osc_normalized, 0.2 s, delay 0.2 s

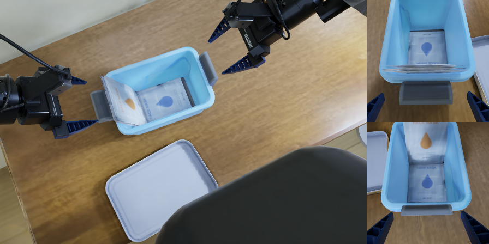R 417 -215 197, 8 71 -70, 99 -11 0, 80. L 449 99 186, -8 -74 -67, -99 11 0, 92. Camera 145 10 853, 24 -12 -96, -44 -90 0

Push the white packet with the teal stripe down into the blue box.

[-0.001, 0.050, -0.007, -0.001, -0.002, -0.004, -0.39, -0.004, -0.013, -0.036, -0.026, 0.013, -0.005, -0.81]
